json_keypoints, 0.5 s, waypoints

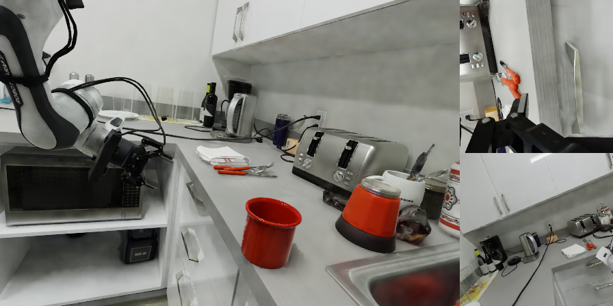R 669 -24 -5, 50 -77 -40, -17 36 -92, 88. Camera 124 -399 250, 91 32 -24, 37 -92 16
{"arm": {"points": [608.4, 68.0, 43.2, 678.3, -43.4, 44.7, 659.5, -4.3, -54.0]}}

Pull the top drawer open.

{"arm": {"points": [613.4, 74.6, -25.5, 703.3, -21.0, -15.3, 678.3, 5.5, -116.7]}}
